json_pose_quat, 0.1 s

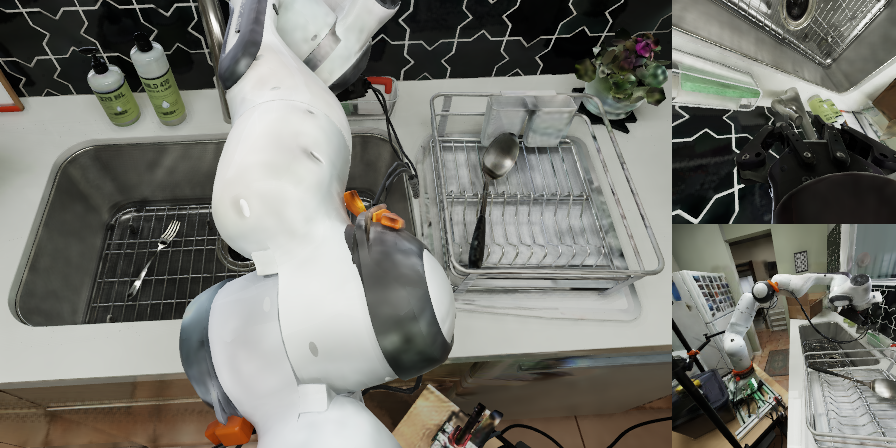R 692 -443 400, 66 10 -75, 21 93 31, 49. Camera 134 -13 995, 35 -39 -85, -75 -66 -1
{"arm": {"position": [0.692, -0.443, 0.400], "rotation": [0.337, 0.158, 0.921, 0.112], "gripper": 0.049}}

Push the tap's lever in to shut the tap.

{"arm": {"position": [0.688, -0.435, 0.402], "rotation": [0.335, 0.154, 0.922, 0.115], "gripper": 0.048}}
